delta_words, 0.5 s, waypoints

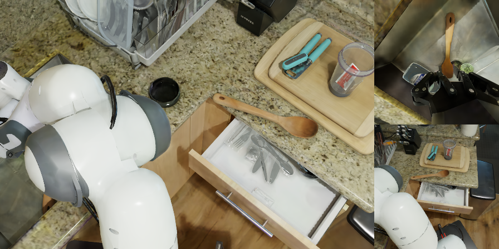R -423 1056 488, 0 100 0, -99 0 -14, 43. Camera 1199, 0 89 45, 100 0 0

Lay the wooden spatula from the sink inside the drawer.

R left 22 down 92 near 31 tipaway 0 close 1
